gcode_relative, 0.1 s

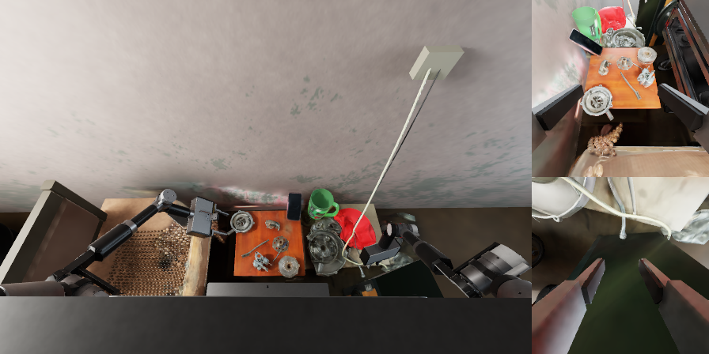R 358 -493 105, -25 -7 -96, 27 -96 0, 37. L 498 190 266, 1 -71 -71, -100 -1 0, 82. Base. Camera 146 0 1239, 52 1 -85, 0 -100 -1

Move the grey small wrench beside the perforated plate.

T1 G91 G1 X-0.1 Y1.6 Z-3.4 A0.0 B0.1 C-0.2 S36.3
T2 G91 G1 X3.7 Y-0.4 Z3.2 A-0.1 B-0.3 C0.1 S81.9
